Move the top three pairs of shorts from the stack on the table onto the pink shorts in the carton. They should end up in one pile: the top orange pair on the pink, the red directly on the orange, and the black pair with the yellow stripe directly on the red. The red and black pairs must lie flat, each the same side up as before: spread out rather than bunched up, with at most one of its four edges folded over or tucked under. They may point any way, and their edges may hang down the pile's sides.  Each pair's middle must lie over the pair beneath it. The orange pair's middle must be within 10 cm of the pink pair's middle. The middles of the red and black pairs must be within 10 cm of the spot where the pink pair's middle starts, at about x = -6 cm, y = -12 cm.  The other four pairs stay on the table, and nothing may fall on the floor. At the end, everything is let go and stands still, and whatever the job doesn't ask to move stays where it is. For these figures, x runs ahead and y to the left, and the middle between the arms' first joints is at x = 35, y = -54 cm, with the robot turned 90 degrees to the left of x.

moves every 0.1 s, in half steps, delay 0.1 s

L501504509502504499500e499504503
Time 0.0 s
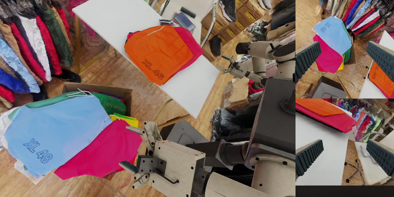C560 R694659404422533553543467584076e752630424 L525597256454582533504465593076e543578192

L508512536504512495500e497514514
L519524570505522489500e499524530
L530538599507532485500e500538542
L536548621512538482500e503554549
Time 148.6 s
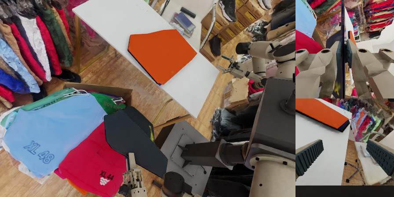C560 R694659404422533553543467584076e752630424 L544646250492528596528409530009e592659206

L492506496498498501492e499500498
L475520485497496499492e493498493
L456538472494496499492e484496487
L441556458493494500492e475494481
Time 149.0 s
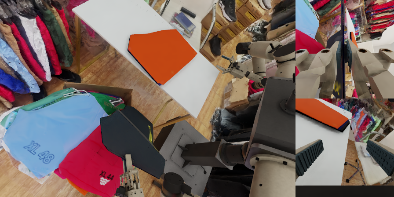C560 R694659404422533553543467584076e752630424 L541648249490529595527409531009e591659206

L435568448491494501492e472494478
L437574444491496501492e470492475
L446576443493496500492e470490475
L458572446493498500492e471490476
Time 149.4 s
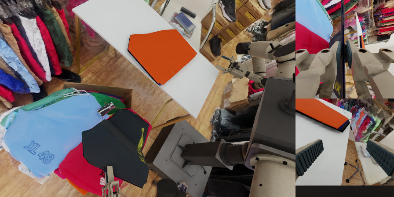C560 R694659404422533553543467584076e752630424 L527664236486536592527412539009e584657200

L469564456496502501492e473488475
L479554463496504501492e477490477
L489540474e483492483
L494522485e492496491
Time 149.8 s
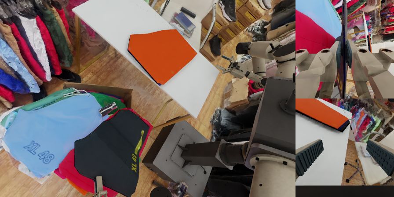C560 R694659404422533553543467584076e752630424 L521677227487540591527413542009e580655196

L497508495e495498496
hold
hold
hold
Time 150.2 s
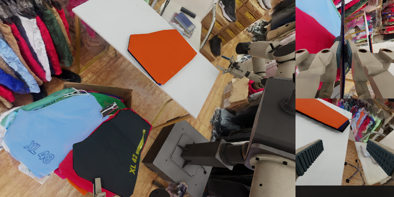C560 R694659404422533553543467584076e752630424 L520679226487540591527413542009e579654195

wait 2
L495508496e498498497
L483530490497498499492e492496491
L470556482493496500492e486492488
L466578475491496501492e483490483
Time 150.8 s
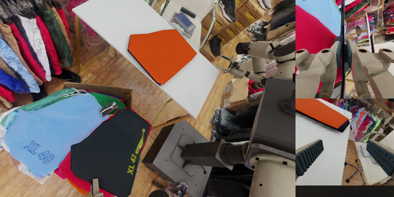C560 R694659404422533553543467584076e752630424 L517684225486542590527414544009e577654193

L471592476488498501492e481488479
L482594481487502502492e482488481
L493582486488506504492e482488481
L499564491491508504492e485490486
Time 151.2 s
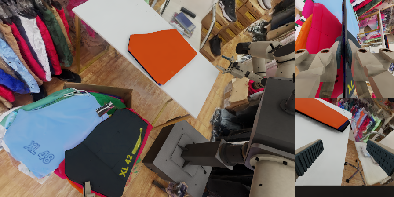C560 R694659404422533553543467584076e752630424 L512704220485550586529419552009e574652190

L502538496492506503492e492494491
L502512499e498498497
hold
hold
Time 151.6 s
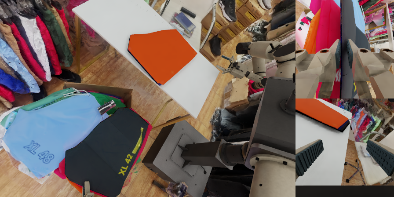C560 R694659404422533553543467584076e752630424 L512710219487553584531422554011e572650188

hold
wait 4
L500502500500500500514
L500500500500500500513
L500500500502500499511
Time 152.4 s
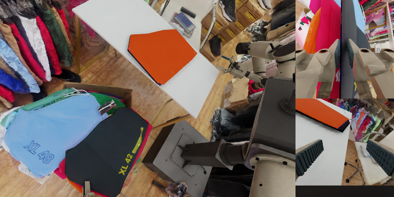C560 R694659404422533553543467584076e752630424 L512711219487553584532422554016e572650188

hold
hold
hold
hold
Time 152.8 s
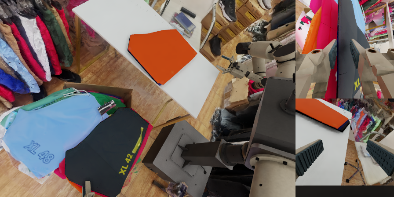C560 R694659404422533553543467584076e752630424 L512711219487553584532422554022e572650188

hold
hold
hold
hold
L477470482496504501500e474480494
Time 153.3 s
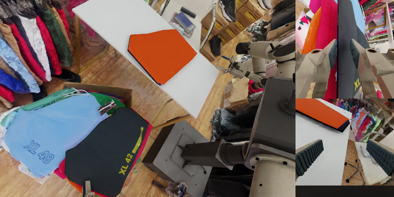C560 R694659404422533553543467584076e752630424 L512711219487553584532422554022e571649187

L443414440488506501500e430438476
L440404427486504500500e426430471
L468450464493502500500e465464485
L493488493
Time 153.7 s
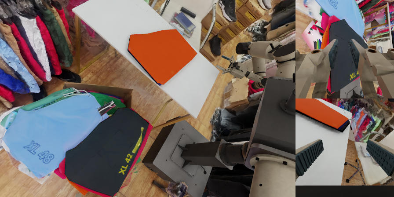C560 R694659404422533553543467584076e752630424 L504697209490559580533426558022e561641184

hold
hold
hold
hold
